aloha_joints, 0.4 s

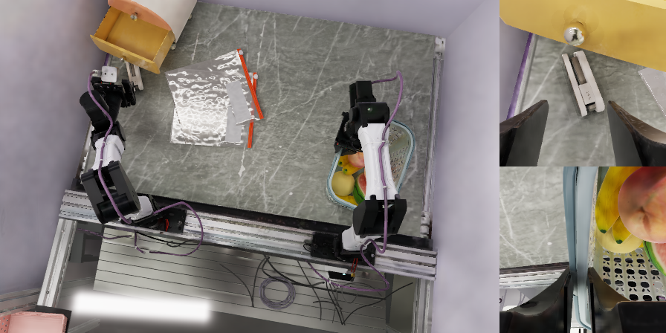R joints 11 100 94 -82 -3 22, 281 -229 166, 2 5 -100, -20 -98 -5, 15. L joints 31 86 38 28 24 10, 390 463 124, 94 9 -32, 9 -100 0, 58. Camera -52 -11 1371, 19 3 -98, 17 -99 0
[0.544, 1.503, 0.666, 0.480, 0.425, 0.170, 0.64, 0.191, 1.747, 1.638, -1.435, -0.050, 0.391, 0.16]

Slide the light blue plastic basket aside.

[0.504, 1.479, 0.626, 0.498, 0.318, 0.120, 0.65, 0.124, 1.724, 1.622, -1.404, 0.011, 0.298, 0.00]
